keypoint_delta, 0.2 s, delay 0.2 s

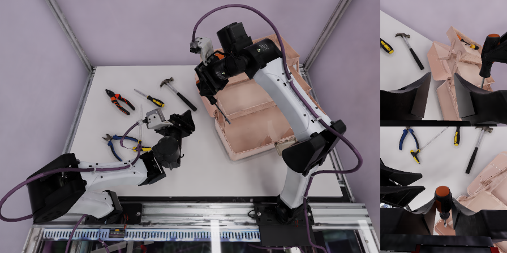R 34 555 473, -64 71 30, 51 11 85, 29. L -42 628 420, 4 -4 100, 79 -61 -5, 46. Camera 858, -2 86 51, 100 2 0

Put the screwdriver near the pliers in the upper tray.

R548451557571503603529468551 L467530629449608511415597436
